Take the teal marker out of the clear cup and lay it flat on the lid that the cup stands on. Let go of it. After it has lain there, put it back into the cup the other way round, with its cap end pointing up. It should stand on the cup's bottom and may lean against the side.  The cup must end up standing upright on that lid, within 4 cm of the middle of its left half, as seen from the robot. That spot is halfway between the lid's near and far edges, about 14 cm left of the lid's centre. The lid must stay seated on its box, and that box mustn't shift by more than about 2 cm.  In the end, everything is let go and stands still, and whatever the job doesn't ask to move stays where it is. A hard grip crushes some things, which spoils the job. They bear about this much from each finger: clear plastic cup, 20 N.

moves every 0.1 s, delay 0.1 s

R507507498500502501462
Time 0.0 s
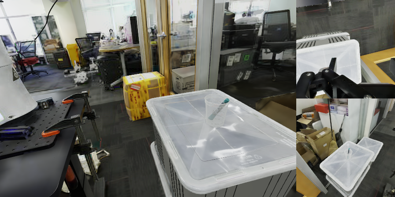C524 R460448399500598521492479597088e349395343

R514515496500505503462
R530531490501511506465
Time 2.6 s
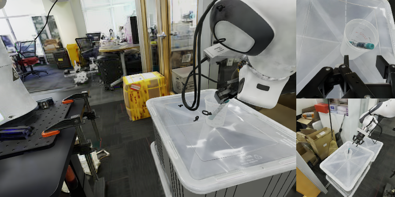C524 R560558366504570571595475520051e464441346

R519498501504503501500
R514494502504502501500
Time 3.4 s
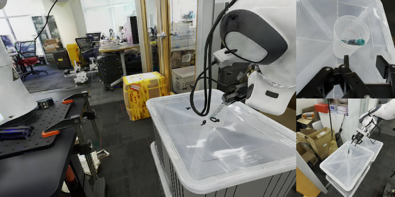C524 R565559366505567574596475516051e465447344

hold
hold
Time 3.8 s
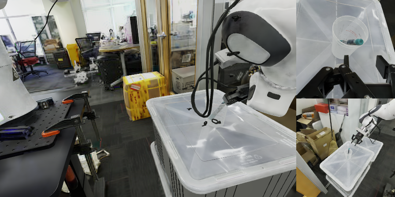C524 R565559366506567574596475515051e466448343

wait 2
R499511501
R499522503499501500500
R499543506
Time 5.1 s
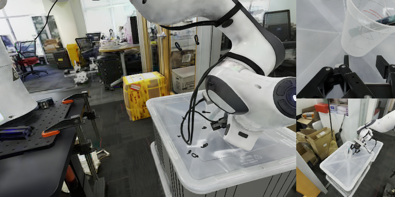C524 R562588376506565575597477511051e468468346

R499504528497499497500
R494503534497500497500
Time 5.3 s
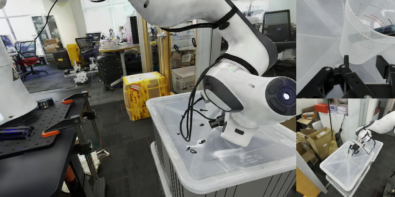C524 R562589381507565576597477512051e468469348

R487504541497500498500
R481503546497500498500
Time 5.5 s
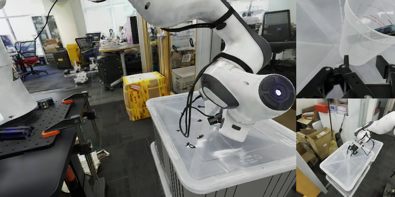C524 R563589386507565576596476511051e468469350

R477501548497499498500
R476498547496498498500
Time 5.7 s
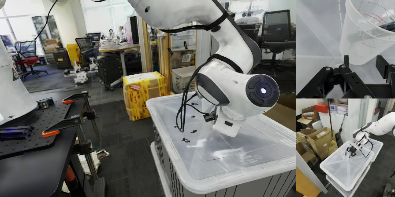C524 R562591394508564576596476510051e468468353

R475496546496498499500
R475495544496499499500
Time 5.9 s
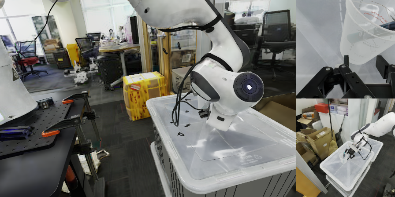C524 R559591402508564576596476511051e469467356

R474495544496499498500
R475495538496499498500
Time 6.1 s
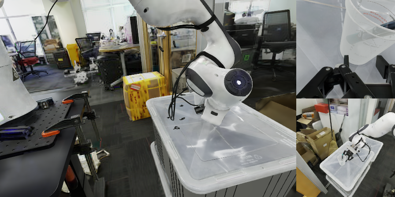C524 R558591408508564576596476511051e469465359

R476496533496498498500
R480494519496498498500
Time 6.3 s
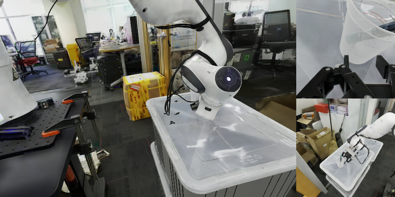C524 R555591417508564576596476511051e468463362

R484493507496499498500
R489487491496499498500
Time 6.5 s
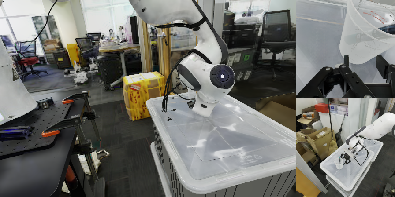C524 R554591421508565576596476511051e468462364

R492481480496499498500
R493464470495498498500
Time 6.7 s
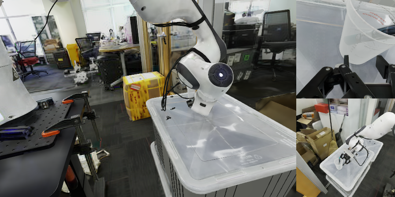C524 R554590422508565576596476511051e468461364

R493450463494497498500
R490434469489494498500
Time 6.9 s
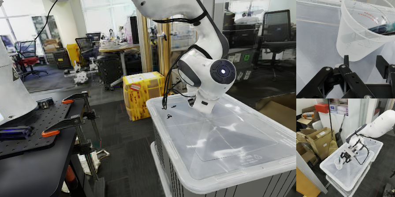C524 R555586418509565575596475510051e468458363

R485423477484490499500
R480428490477487500500
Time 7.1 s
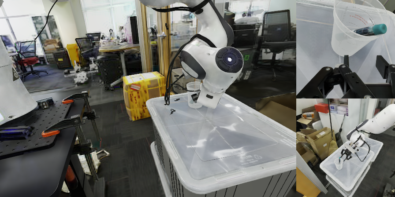C524 R557578414509567573596473512051e467451363

R477438500471485500500
R477459508465484498500
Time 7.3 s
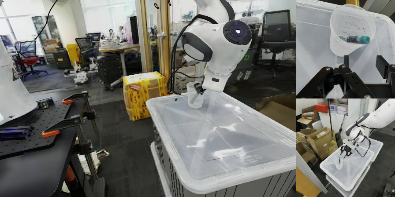C524 R558567413506574567594474521051e464442365

R479476511461483496500
R484489511459482492500
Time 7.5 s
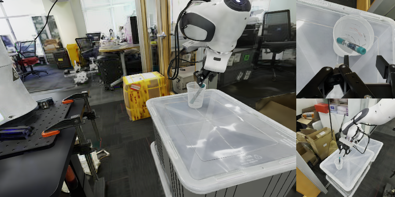C524 R556560416500583555592478533051e461435372

R489494509459481490500
R494495508460481487500
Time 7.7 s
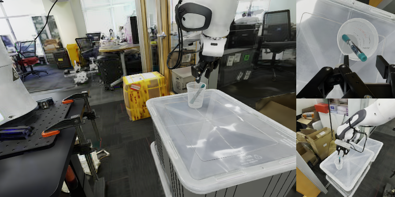C524 R554558420498593538588483545051e457433382

R499492507462481486500
R503492505466483485500
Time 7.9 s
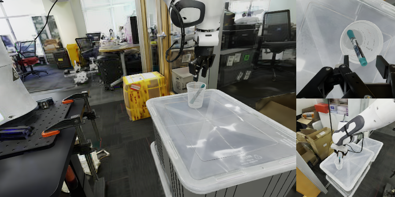C524 R553558423500598519582489556051e453432390

R505493504470484485500
R507496500477488488500
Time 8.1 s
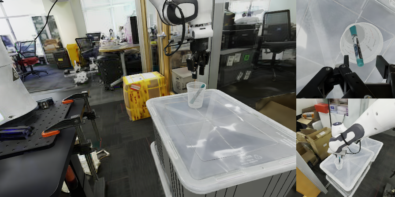C524 R552556425505600502576494565051e449432398

R507498497482490490500
R508498493488493493500
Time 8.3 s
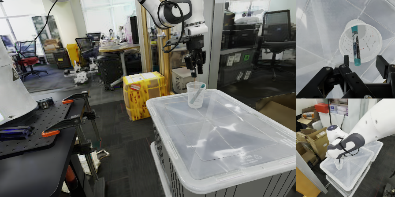C524 R552556427510599492572498569051e445434403

R509497491493495495500
R509497491496497496500
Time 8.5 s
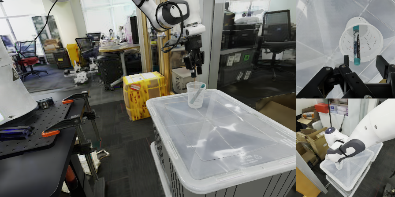C524 R552556427513598487570500571051e444435406

R509496492497498497500
R507496494497498497500
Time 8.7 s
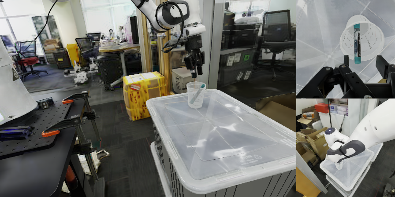C524 R552557427513598486570500571051e444435406

R506496496498497497500
R505497497498498498500
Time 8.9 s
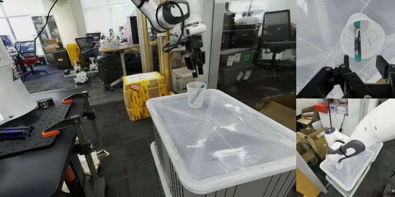C524 R553556426514598486570500572051e444435406

R502499498
hold
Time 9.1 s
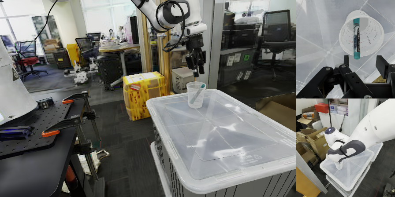C524 R554556425515598485569500572051e444435406

hold
hold
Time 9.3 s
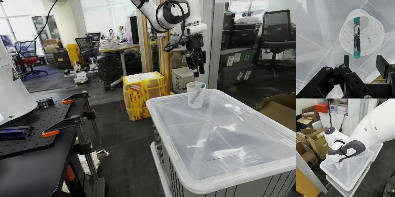C524 R554555425516597484569500573051e444435406

hold
hold
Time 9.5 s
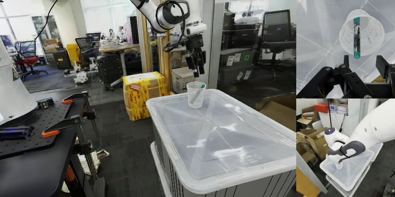C524 R554556425516597484569501573051e444435406

hold
R500509499500502500478
R500519499501504500478
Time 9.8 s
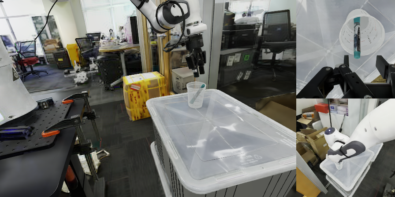C524 R554556425516597484569501573049e444435406

R501530499501506500482
R502537500501507500491
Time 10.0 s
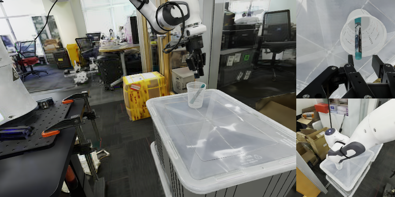C524 R554558424516597483570501571033e444436407

R504537502502506500500
R505534504503505500500
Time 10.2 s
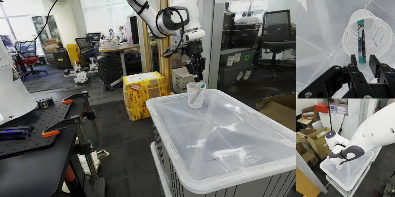C524 R553563423516597482572502570029e445439407

R505530505503504501500
R505527506504503501500
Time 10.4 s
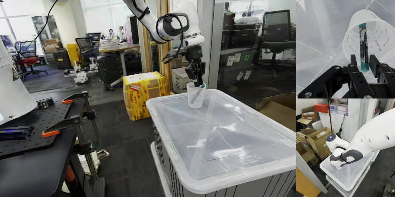C524 R553568423516597480573502568029e446443408

R504524508504502501500
R504522508505502501500
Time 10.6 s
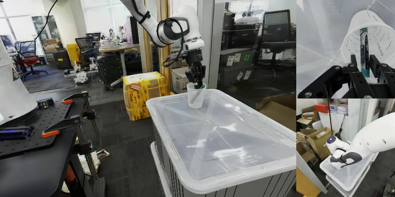C524 R553571423515597480573502568029e447446408

R503515508505502501500
R503510507505502501500
